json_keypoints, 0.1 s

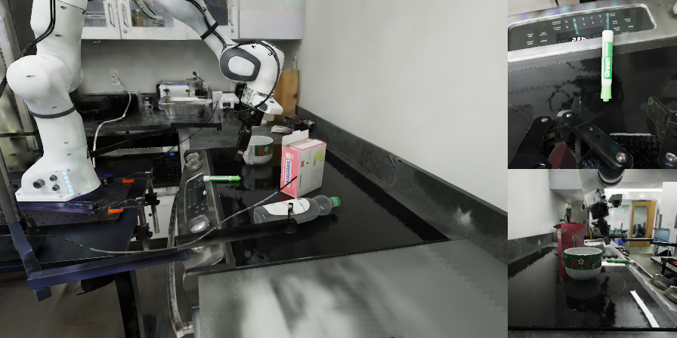R 506 -25 92, -31 6 -95, 16 99 1, 78. Camera 371 -952 423, 18 91 -38, 98 -20 0
{"arm": {"points": [542.6, -32.4, 206.1, 497.6, -73.3, 91.7, 513.6, 23.1, 92.7]}}

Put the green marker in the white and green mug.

{"arm": {"points": [541.9, -35.3, 208.3, 497.4, -77.2, 94.1, 513.1, 19.3, 94.4]}}
